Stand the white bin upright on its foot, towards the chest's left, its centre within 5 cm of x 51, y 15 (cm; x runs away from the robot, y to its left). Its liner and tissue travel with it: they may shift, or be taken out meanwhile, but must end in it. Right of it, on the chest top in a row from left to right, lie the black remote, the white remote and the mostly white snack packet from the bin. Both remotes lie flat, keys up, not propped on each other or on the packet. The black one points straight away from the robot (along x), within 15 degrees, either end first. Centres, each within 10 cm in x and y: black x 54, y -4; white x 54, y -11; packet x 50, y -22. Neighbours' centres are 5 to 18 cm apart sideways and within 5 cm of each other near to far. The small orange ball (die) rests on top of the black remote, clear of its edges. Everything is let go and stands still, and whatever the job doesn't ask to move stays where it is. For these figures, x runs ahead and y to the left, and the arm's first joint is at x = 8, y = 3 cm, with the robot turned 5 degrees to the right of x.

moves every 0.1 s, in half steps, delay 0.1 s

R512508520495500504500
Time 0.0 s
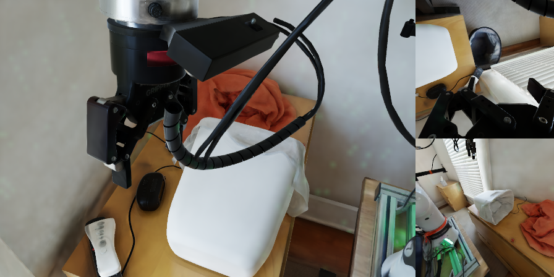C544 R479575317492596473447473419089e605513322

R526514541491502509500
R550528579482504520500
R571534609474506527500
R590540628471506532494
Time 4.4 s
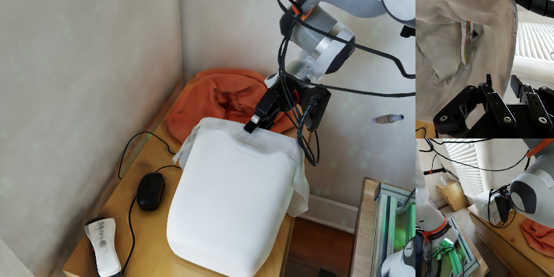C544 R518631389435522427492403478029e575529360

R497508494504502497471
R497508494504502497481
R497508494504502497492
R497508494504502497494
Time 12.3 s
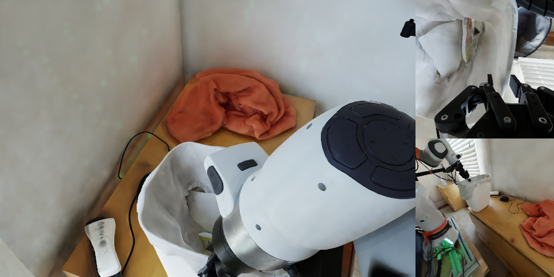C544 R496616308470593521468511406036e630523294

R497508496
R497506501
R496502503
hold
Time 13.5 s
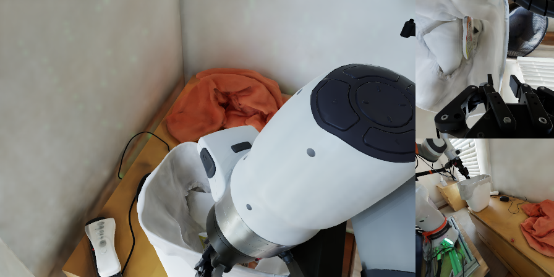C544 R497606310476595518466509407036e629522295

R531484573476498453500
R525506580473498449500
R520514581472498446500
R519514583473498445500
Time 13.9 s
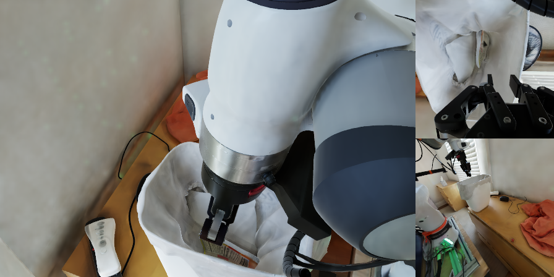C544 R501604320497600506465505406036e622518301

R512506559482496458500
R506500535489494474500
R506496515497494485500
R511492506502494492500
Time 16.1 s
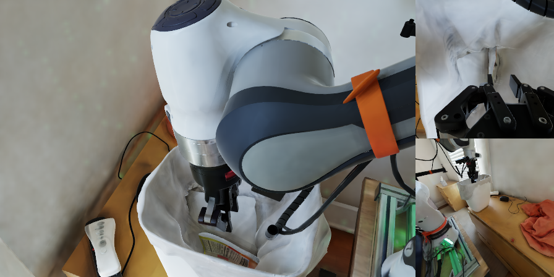C544 R506622328516599497468502405036e606514312

R506602501
R507604499
R505592498504500505500
R502578496
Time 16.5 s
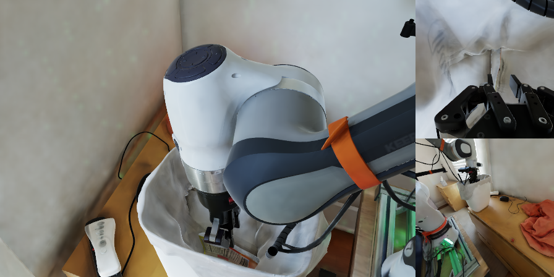C544 R508637329516599497470502405036e602514315

R499564497
R495554497503504504500
R494550499503504504500
R494544499503506504500
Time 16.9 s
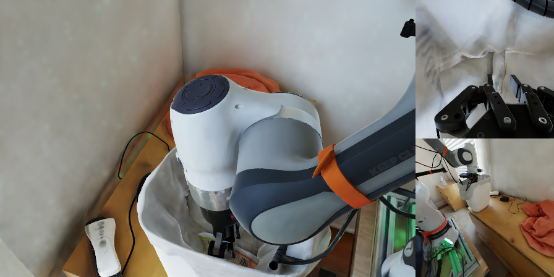C544 R508643328516599498471503404036e598514317

R494540499503506504500
R495530497503506504500
R494524499503506504500
R496518503503504504464
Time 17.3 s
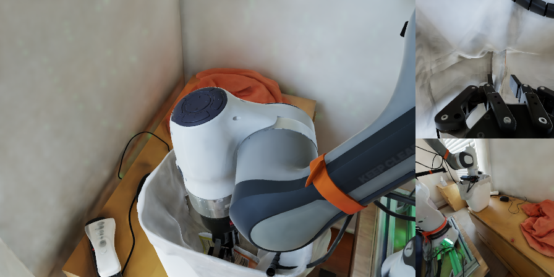C544 R508647328516599498470503405034e596514319

R496516503503504504464
R496514503503506504468
R496514503503506504478
R497512501503504504486
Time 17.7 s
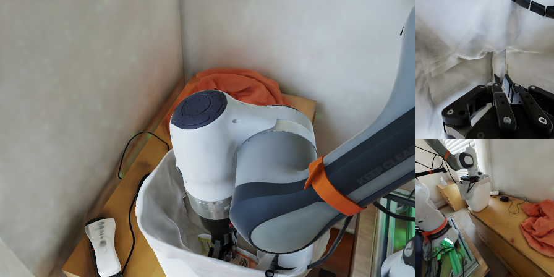C544 R507647328516599498469503405012e595514319

R499512502503502504487
R499512502503502504488
R499512502501502503488
R499512502
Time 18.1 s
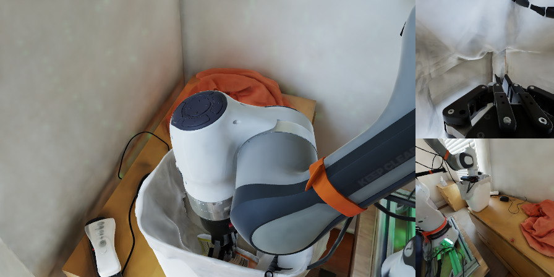C544 R507647328516599498469503405011e596514318

R499512502
R499512502
R499512502
R499512502
R499512502
R499512502
R499512502
R501498503
R503484506
R510458507
R515430510
R524390511
R532360508
R528340504
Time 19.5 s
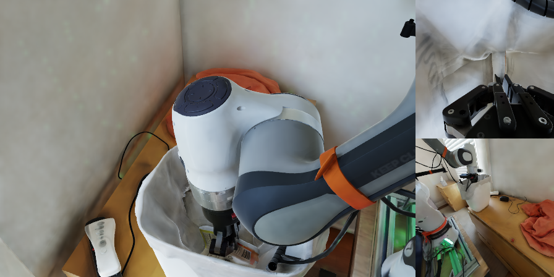C544 R509638331516599500468505405011e603514314

R522332498
R515332497
R511336497494498503490
R508340498492498502490
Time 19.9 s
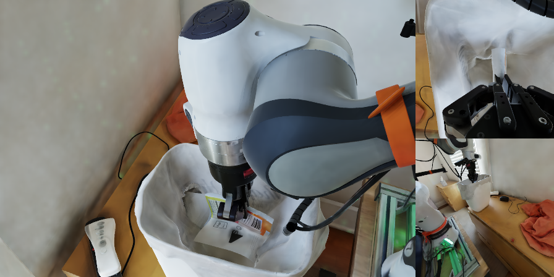C544 R511615333515599502468507406011e614515308

R509344500492498502490
R508344502493498501490
R507344504493496501490
R507344508494496499490
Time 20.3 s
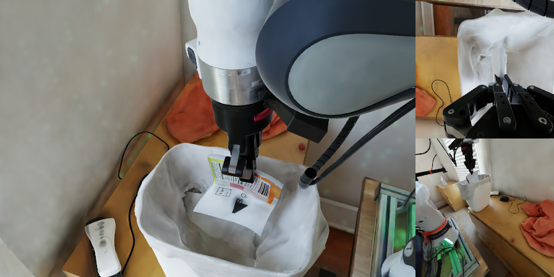C544 R512590335513599501467505406011e619516306

R507344513495496497490
R506388510495496497490
R503430504495496497490
R502468501496496495490
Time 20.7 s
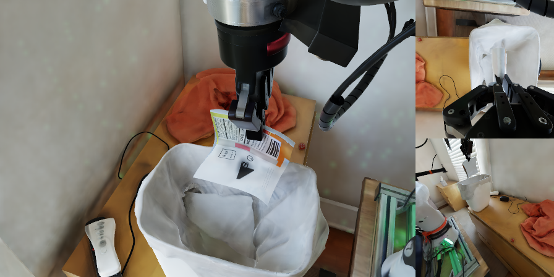C544 R513575336512599500466504406011e620516307

R500486500496494495490
R501490498496496495490
R501488498496496495490
R501488498
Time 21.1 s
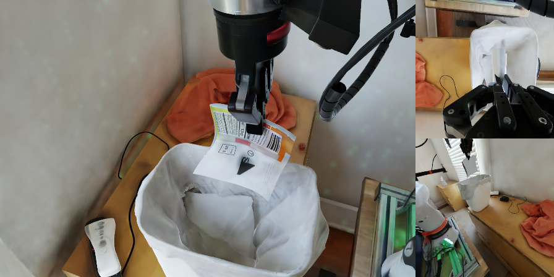C544 R513575336514599499467504406011e619516308

R500490500
R500494500
hold
hold
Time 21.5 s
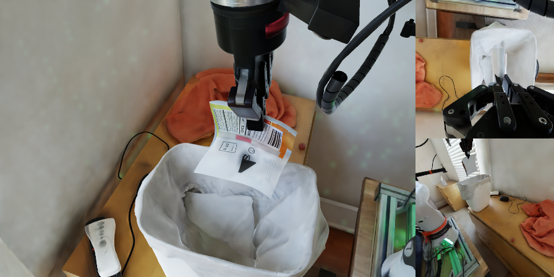C544 R513573337515599499468503405011e618515308

hold
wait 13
R508502523499506506490
R513502548496512512490
R524502595490522522490
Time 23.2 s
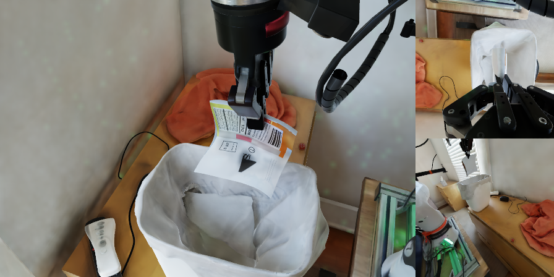C544 R514573339515599498466503406011e618516308

R530502630487530529490
R537512650484538537490
R539522655483542541490
R538550641483544543490
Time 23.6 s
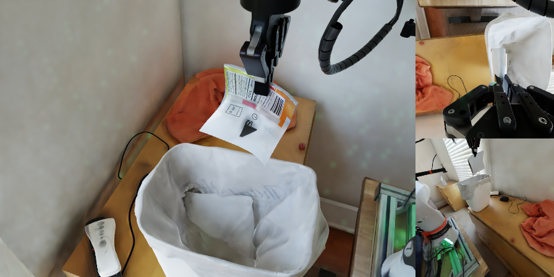C544 R519573361499599489450490414011e622516308

R537574629482546545490
R534606605482548545490
R532626588482548545490
R532642572483548543490
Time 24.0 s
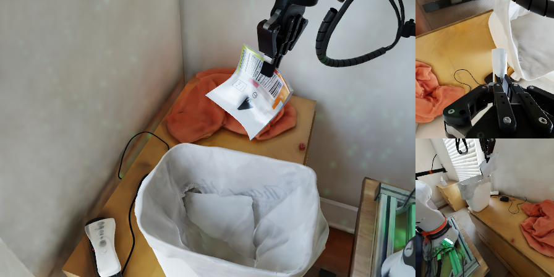C544 R524585381474595482435469431011e626517307

R530650562483548543490
R533652557484548542490
R536652556484548542490
R538652559483550541490
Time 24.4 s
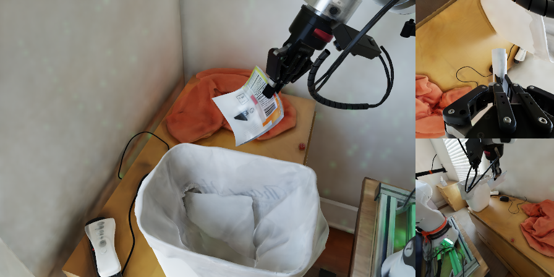C544 R528607391449584483429448452011e628517309

R537656561484550539490
R539658562483548536490
R541662563482546533490
R545666568483546532490
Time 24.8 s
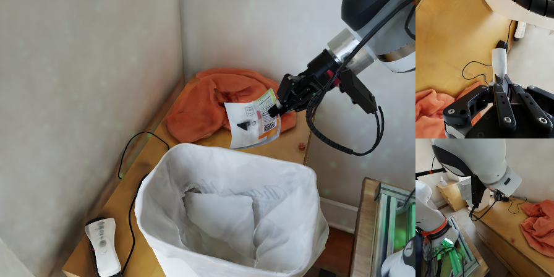C544 R534628399427567491436427478011e625516321

R550670572482546529490
R549674570485542524490
R546672570487538520490
R534670559491524509490
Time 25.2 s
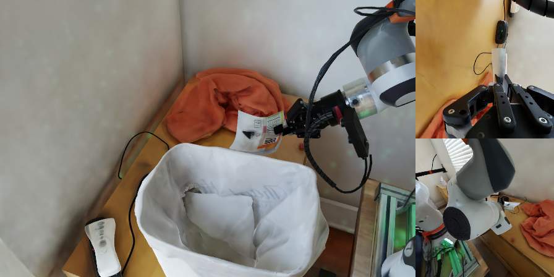C544 R540648407413549506451413501011e608516341

R523672542494512499490
R514644525498502492490
R509616514498496492490
R503576506498496492490
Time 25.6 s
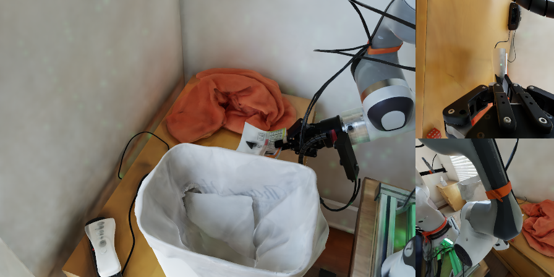C544 R543667411413548510452412506011e584524358

R502548508
R502526505
R502514505
R504514502501500498531
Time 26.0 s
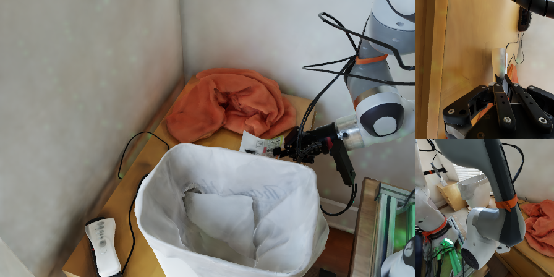C544 R543671412413549509451413506011e577529362

R504514500501500498531
R503514499501500498529
R501514498499498497519
R501512498498498499509
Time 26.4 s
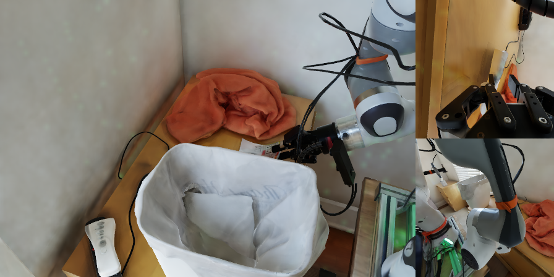C544 R543672412414549510451413505041e577529363

R500508500
R500504500
hold
hold
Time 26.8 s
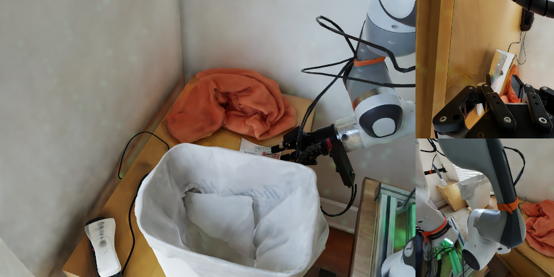C544 R543673412414550509450413505042e576530364

hold
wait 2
R520496497
R537496495
R562464490
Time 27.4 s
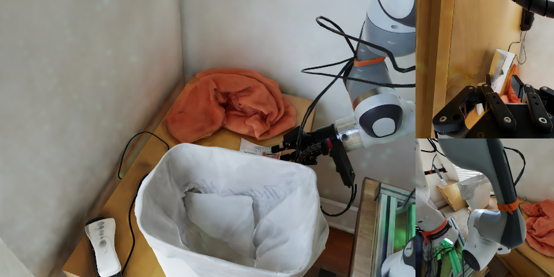C544 R545673412414550509450413506042e578529363

R583430486
R534390480498494495500
R476358473496490491500
R402362458492480485520
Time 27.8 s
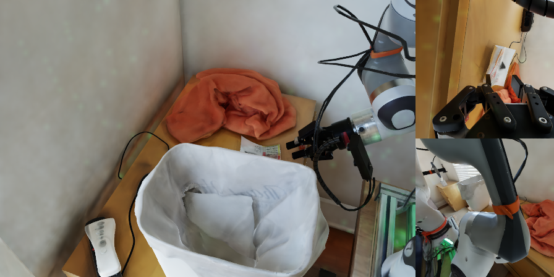C544 R553665413416554505446416504042e587524358

R353376443491470479520
R335408431490466472540
R336440429491464466530
R341462437492466459523
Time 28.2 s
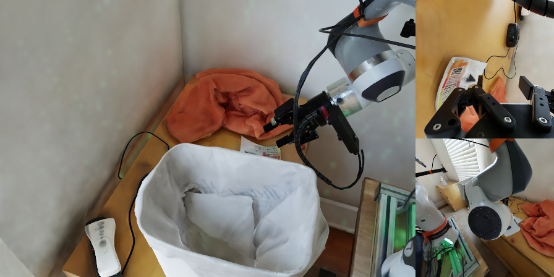C544 R530649405423563488437422497075e600516343

R346474444493468458514
R347482447495472454500
R349486452498474453500
R349492452500476450500
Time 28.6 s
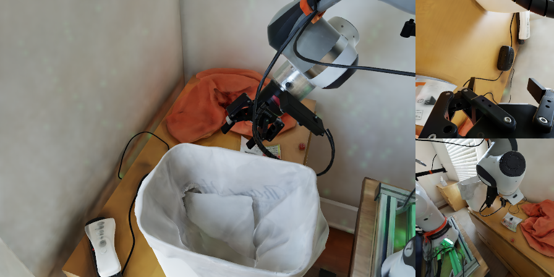C544 R506643394440575472425435487088e595516340

R346498453502476451500
R343500449503478452500
R343502445503478452500
R345506441506482451500
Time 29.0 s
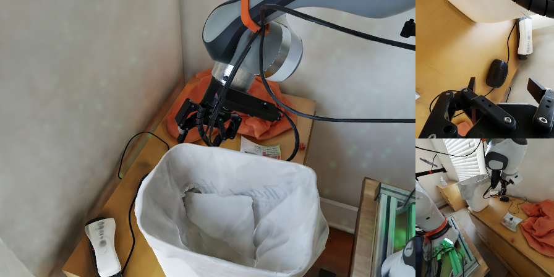C544 R483640384463586466415454475088e581519338

R345506437509484450500
R347512429511486451500
R349518421514488453500
R361530409518492455500
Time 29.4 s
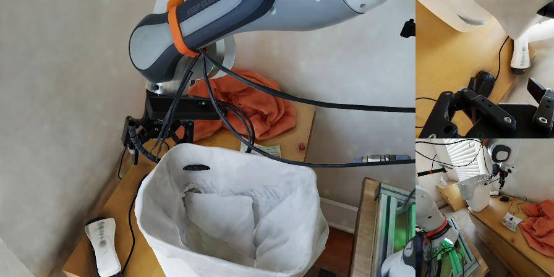C544 R460640368490594466409477465088e562529336

R371540398519494456500
R390556388521498461500
R403568384523500465500
R425596398521502473500
